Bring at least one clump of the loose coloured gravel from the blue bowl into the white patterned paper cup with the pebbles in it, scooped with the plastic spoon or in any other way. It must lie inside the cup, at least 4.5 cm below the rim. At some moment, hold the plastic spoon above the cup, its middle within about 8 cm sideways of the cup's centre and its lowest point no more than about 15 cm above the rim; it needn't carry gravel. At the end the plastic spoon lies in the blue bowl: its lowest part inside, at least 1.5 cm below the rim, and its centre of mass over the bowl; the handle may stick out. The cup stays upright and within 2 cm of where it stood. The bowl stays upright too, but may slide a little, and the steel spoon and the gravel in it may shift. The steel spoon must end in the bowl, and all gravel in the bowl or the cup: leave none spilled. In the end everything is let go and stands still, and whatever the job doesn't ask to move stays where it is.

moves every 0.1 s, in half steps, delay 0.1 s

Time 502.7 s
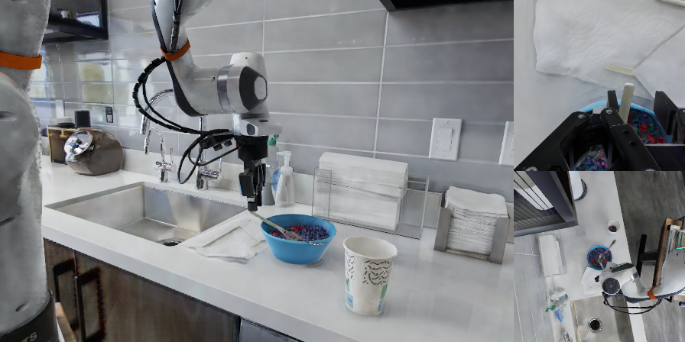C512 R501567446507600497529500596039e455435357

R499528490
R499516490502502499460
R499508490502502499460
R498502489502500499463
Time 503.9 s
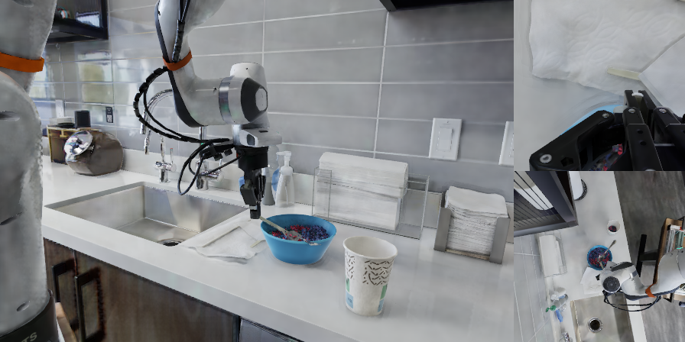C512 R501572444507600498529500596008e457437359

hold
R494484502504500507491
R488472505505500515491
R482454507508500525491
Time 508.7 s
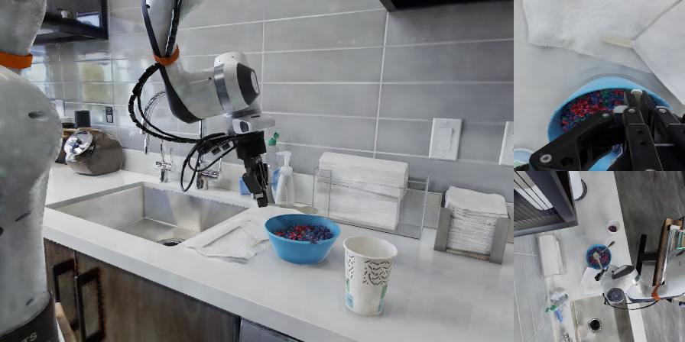C512 R505563445525597494528499596008e451434358

R491462492494502490491
R501480492495502494491
R507492489495502497491
R508496491495502497491
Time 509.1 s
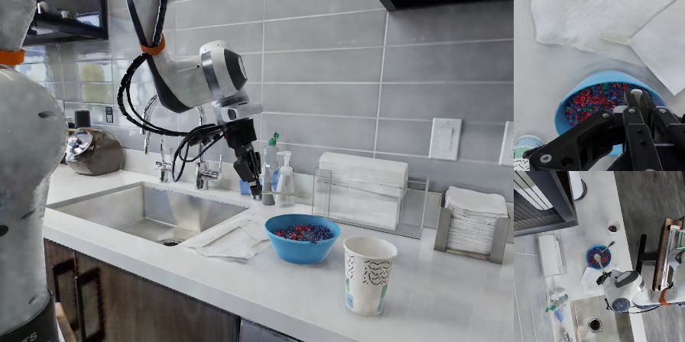C512 R502557446530595493529498596008e447432355

R509496492
R509494495
R507494496
R506494500
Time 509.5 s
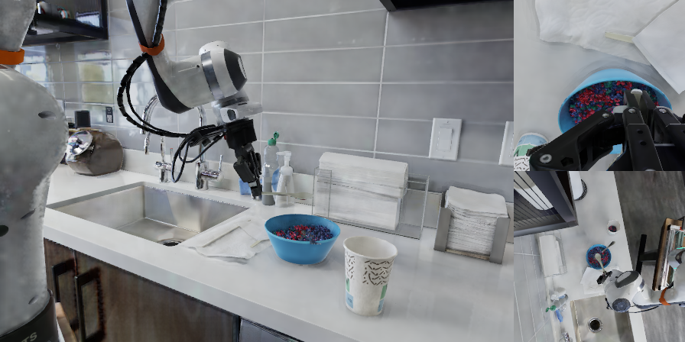C512 R502557444530595491529500596008e447432355

R505496503
R505496506
R502498506
R502500506
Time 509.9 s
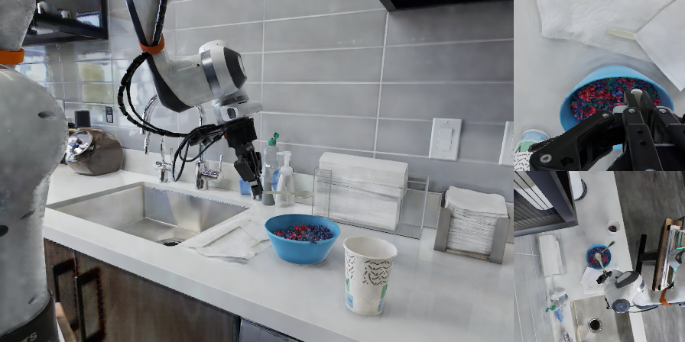C512 R503556444531595490529500596008e447432355

R503502503
R501504502
R501506502
R500506503
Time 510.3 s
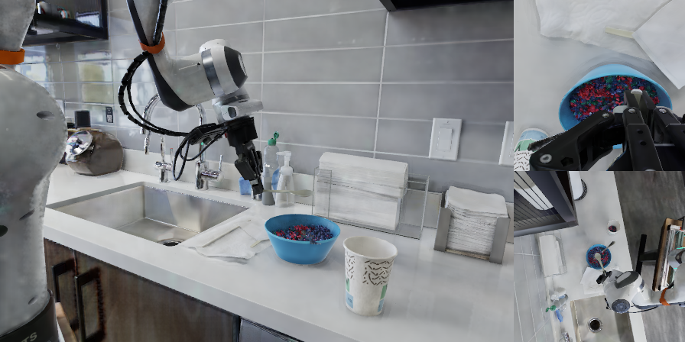C512 R503556444531594490530500596008e447432355

R500506503
R500506503
R500504503
hold
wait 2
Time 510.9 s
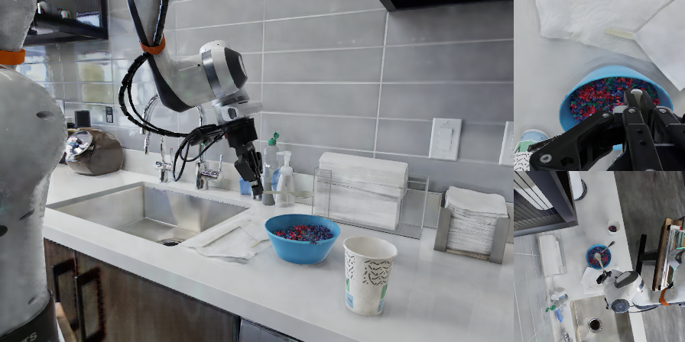C512 R503556444531595490530500596008e447433355

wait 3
R498500494501494502491
R495498491501490504491
R492496478502478509491
R486494465505468515491
R480490449507460520491
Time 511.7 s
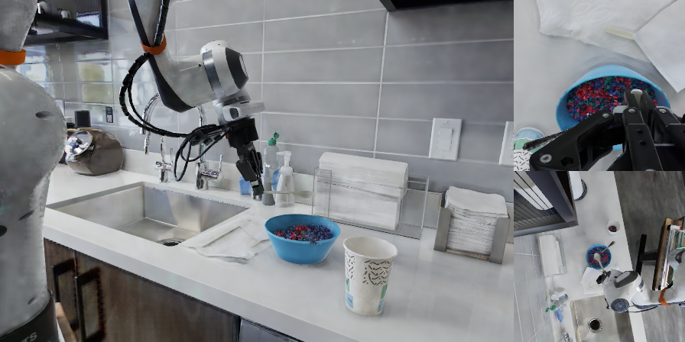C512 R503557444530595491525501597008e447432355

R477484436507454523491
R480478428507450523491
R482476426505448522491
R486476425504446523491
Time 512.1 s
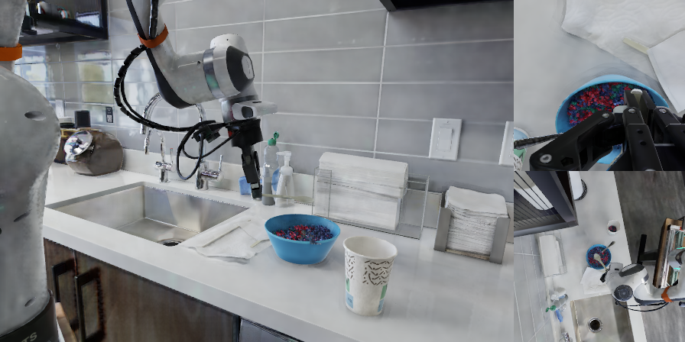C512 R502556438520598497503503600008e445430350

R490478427504446523491
R497480429503448521491
R501482431500448521491
R504482431495448522491
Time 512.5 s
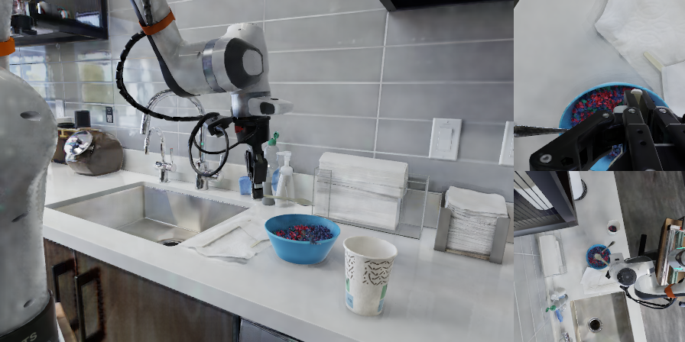C512 R502554430509600500476502597008e442428344

R505482435494448524491
R510480441494448524491
R515478450494448524491
R522478458493448522491
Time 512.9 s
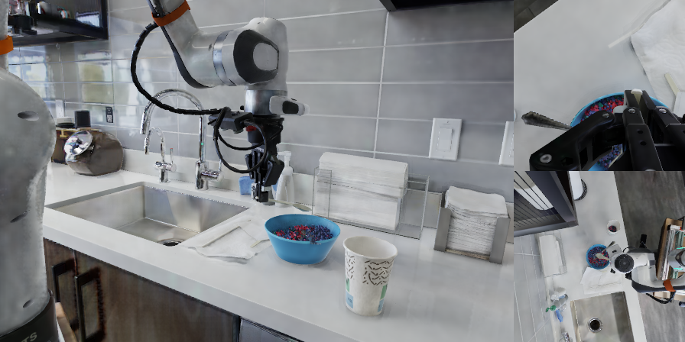C512 R505554420499600496452503587008e442428342

R525480465491448523491
R529484472490448522491
R536490477487448522491
R541492480486448520491
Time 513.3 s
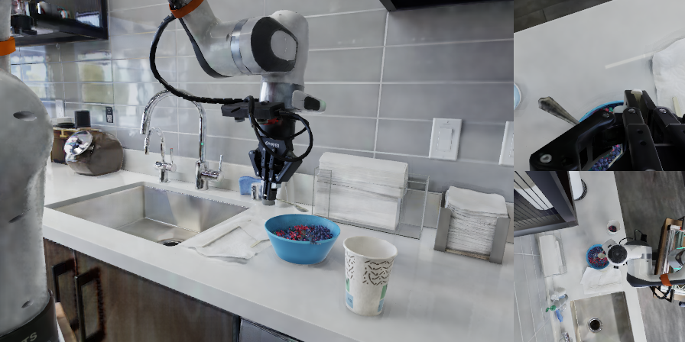C512 R508550414491599488431502572008e444429342

R547494484484448519491
R549494487482448516491
R550494491480448514491
R551494495480448514491
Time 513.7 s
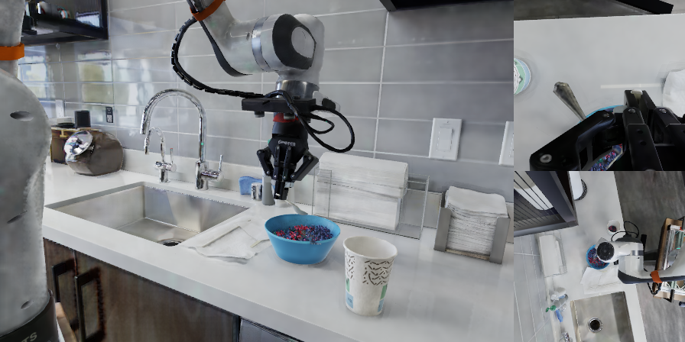C512 R514549411488596477414502552008e450431347

R550494500479448513491
R549494505478448511491
R546496511479448510491
R544496518478446508491
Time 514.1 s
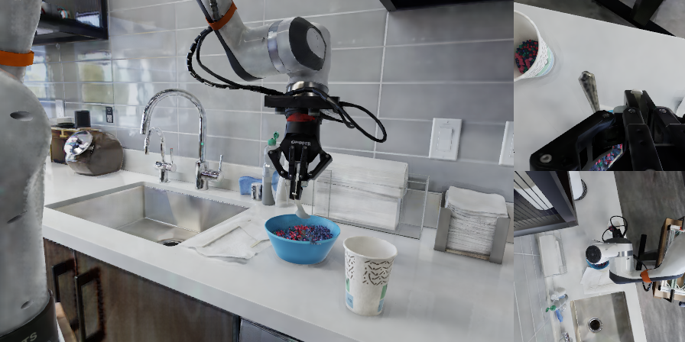C512 R521549410491593463404502528008e455434353

R541494520477446507491
R538494526477448507491
R535494528477448504491
R535494531476448502491
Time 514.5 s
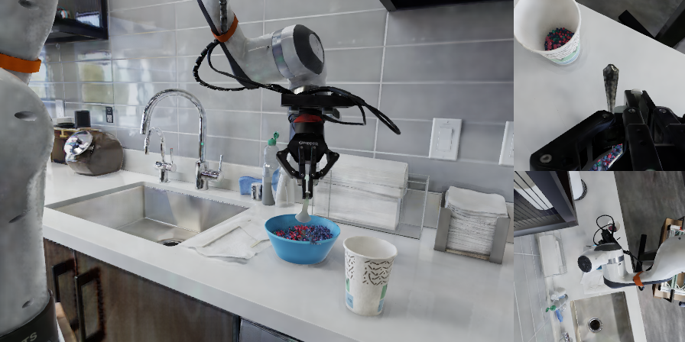C512 R527548412500588452400502502008e459438359

R532494531477448501491
R521496524483462502491
R515496524484466500491
R514494520486468502491
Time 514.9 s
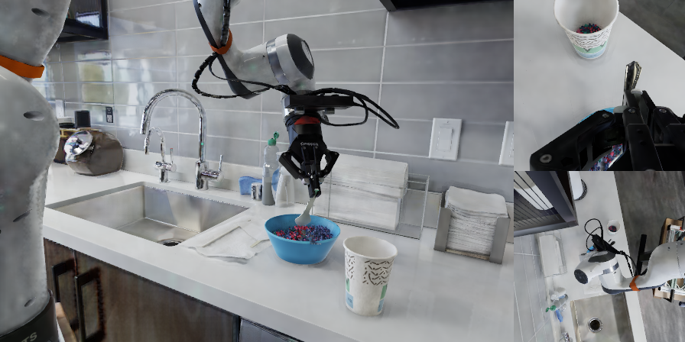C512 R532548415513582444402502480008e461441364

R513494521484468500491
R509494516489474502491
R507494518490476501491
R506494519489474499491
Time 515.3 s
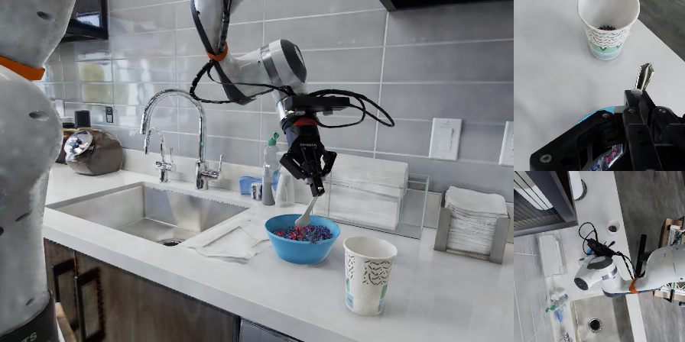C512 R534548418522578442406501467008e461442367

R506494519489474499491
R502496517492478499491
R502498514493482501491
R499498508496488501491
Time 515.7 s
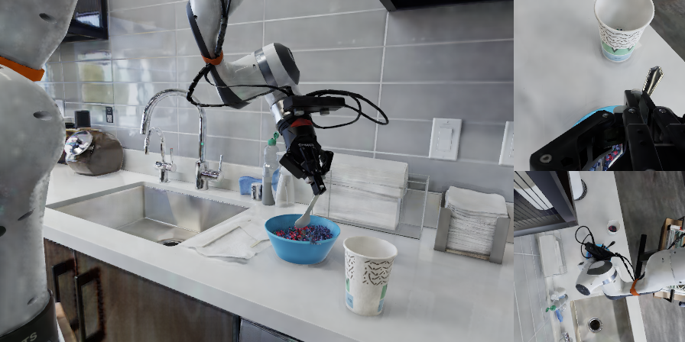C512 R535548420528575441409501458008e460443368

R500498506496492501491
R498498504498494501491
R498498504498494501491
R498498504
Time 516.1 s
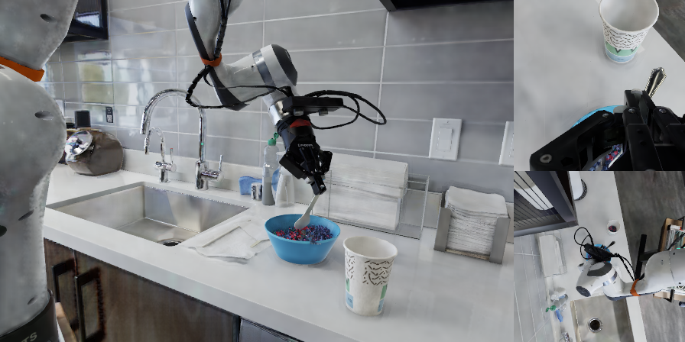C512 R535548420531574441411501454008e460443369

hold
hold
hold
hold
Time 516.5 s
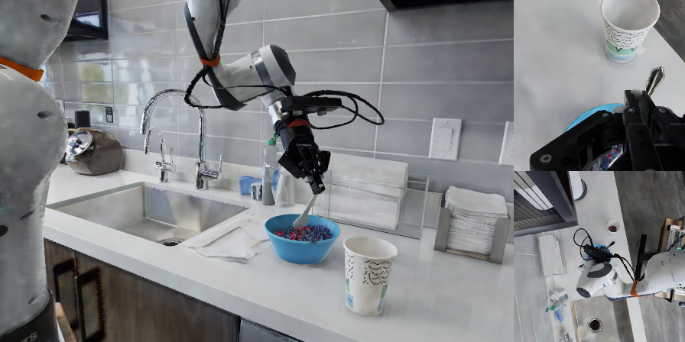C512 R535548421532574441412500453008e460443369

hold
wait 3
R493506511496500498491
R489512520492500497491
R488522523492500497491
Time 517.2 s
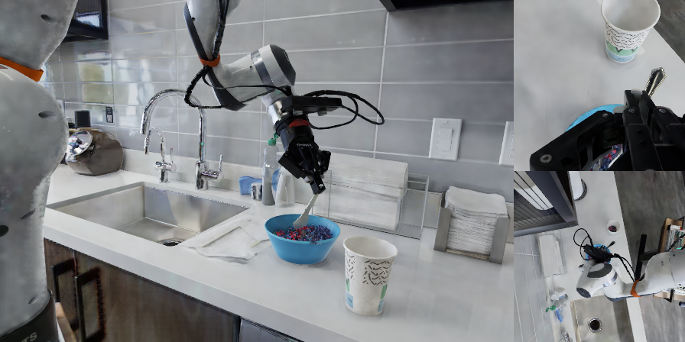C512 R535548421532574441412500453008e460443369

R489528520492502497491
R493536514499504498491
R498538507503506500491
R501544502512508505491
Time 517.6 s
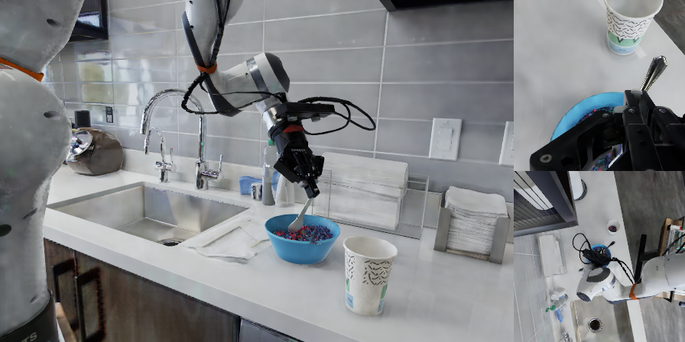C512 R532551424533573440413498450008e460445372

R503552500522508507491
R504556489531508515491
R503556473537508518491
R500548466537506521491
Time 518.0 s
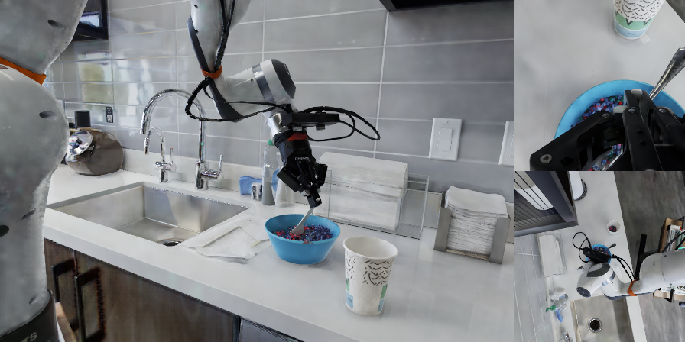C512 R535558426530579447413500451008e462446371

R494538463537504521491
R485530471534504521491
R479528476530504519491
R476524484524504516491
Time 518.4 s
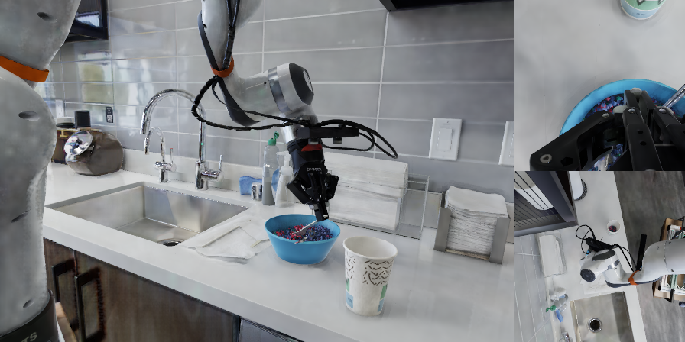C512 R538565423522589461412501452008e464443365

R474522491522502513491
R472518498516502510491
R470514502513502510491
R471510503511502509491
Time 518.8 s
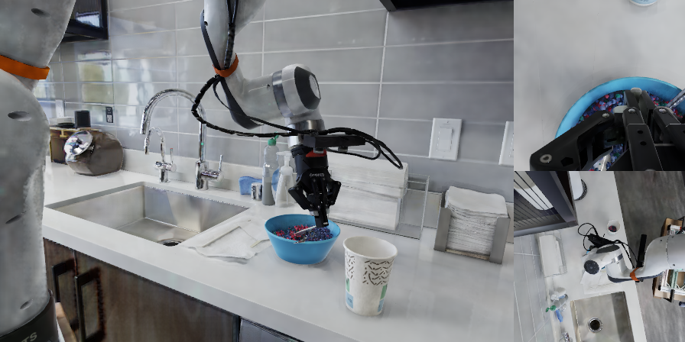C512 R537568422518593468412501452008e465442363

R473508502512502511491
R476506500519502513491
R479504497527504516491
R484498490531504518491
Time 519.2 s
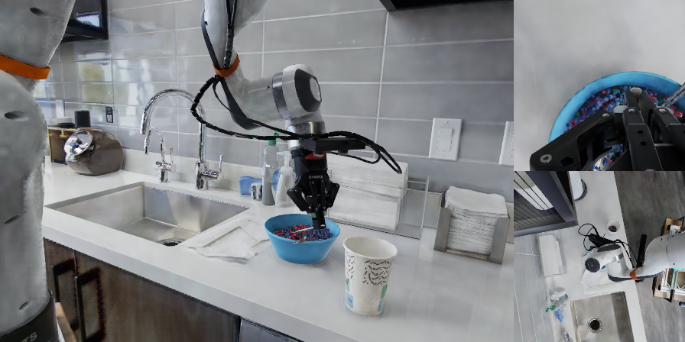C512 R536569423515595473412500452008e465441362

R487492485531504518491
R490484479533502517491
R490480477530502516491
R491468471529502515491
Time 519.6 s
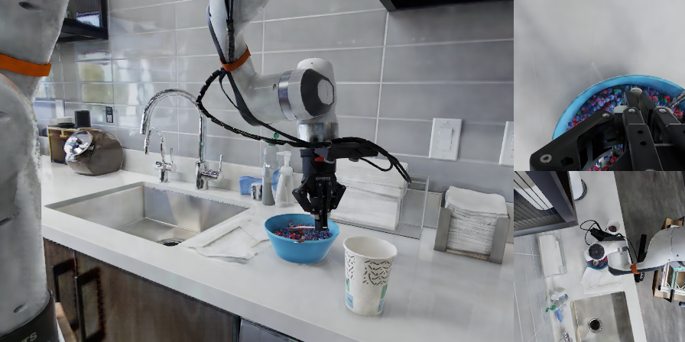C512 R537569422508599485412500452008e465440358

R493456467529502515491
R496442461526502515491
R498430454525502513491
R496440459519502510491
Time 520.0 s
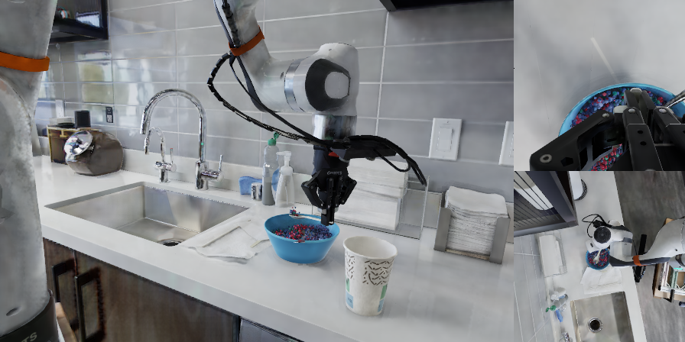C512 R540563418500600500412500452008e463436351

R487452464512502508491
R478472477507502508491
R473486487504502507491
R472494492504502507491
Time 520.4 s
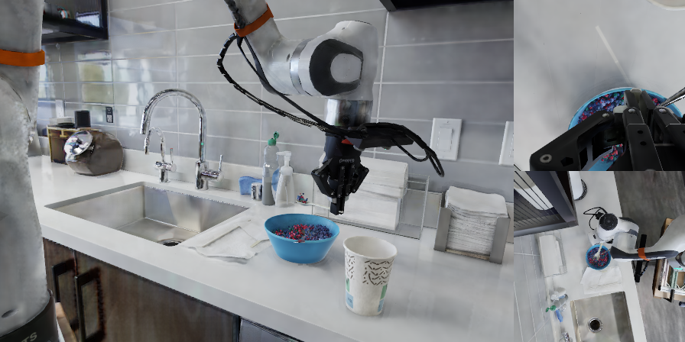C512 R542557414499600506412502452008e460434347

R474498494502502506491
R477498491502502506491
R481496490
R488494492
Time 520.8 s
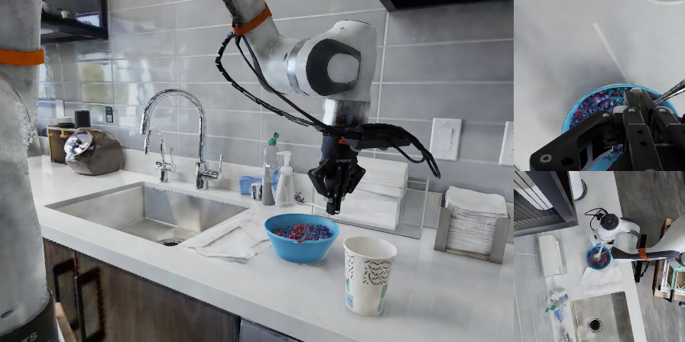C512 R540557414498600507412501453008e459433347

R493494495
hold
hold
hold
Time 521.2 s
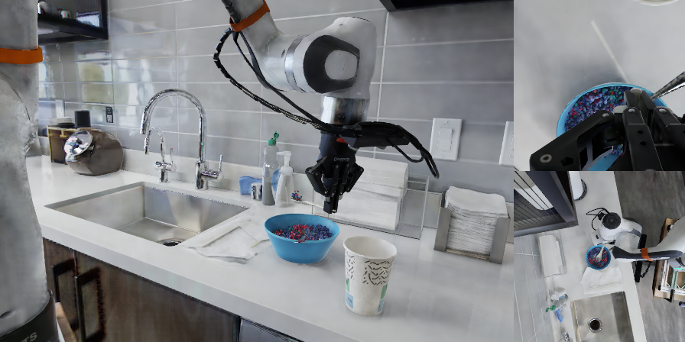C512 R539556413496600507412500453008e458433345

R503504503
R503502503
R503502503
R503502503
R503502503
R503502503
R503502503
R503502503
R503502503
R503502503
R503502503
R503502503
R504502502
R504502502
R504502502
R504500502
R504500502
R504500502
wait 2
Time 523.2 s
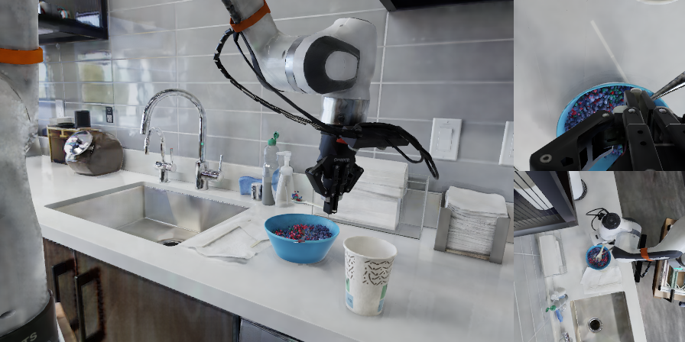C512 R539556413496600507412500453008e458433346

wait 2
R502496493501500502491
R505492488504500502491
R511484472507500505491
R516476460511500507491
R520472443512500508491
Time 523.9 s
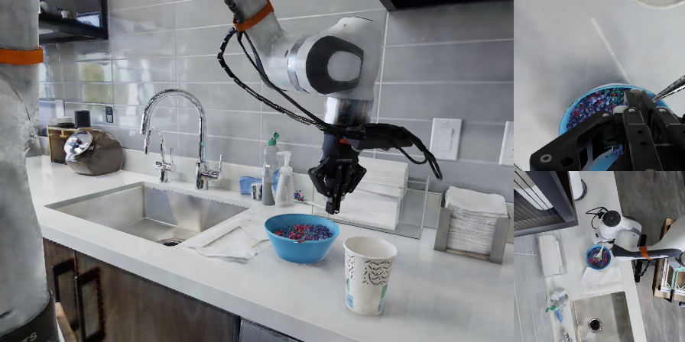C512 R540556413496600509412500453008e459433346

R519468433512498508491
R519470423508498506491
R518474419505498503491
R518478413
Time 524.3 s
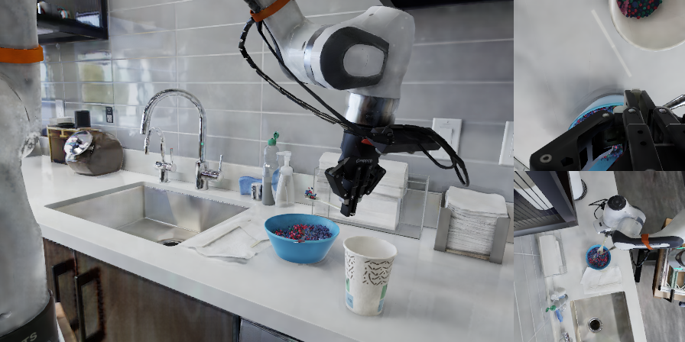C512 R546554403493599514412500453008e459432342

R518482411
R515484416
R514486415498500501491
R515486413
